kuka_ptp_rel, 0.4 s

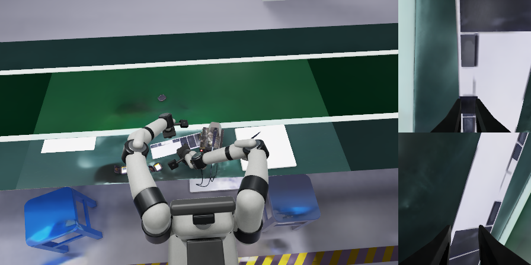R joints -66 14 -102 -93 3 38 -3, 422 93 41, 52 40 -76, 61 44 65, 25. L joints -78 17 -95 -59 35 35 -49, 513 149 71, 1 -1 -100, -98 -22 -1, 13. Camera -155 15 1268, 49 -2 -87, -6 -100 -1

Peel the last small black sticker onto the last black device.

R: PTP_REL {A1 -5.70, A2 5.87, A3 -1.59, A4 -11.48, A5 2.84, A6 3.86, A7 1.62}
R: GRIP(30.0)
L: GRIP(9.6)
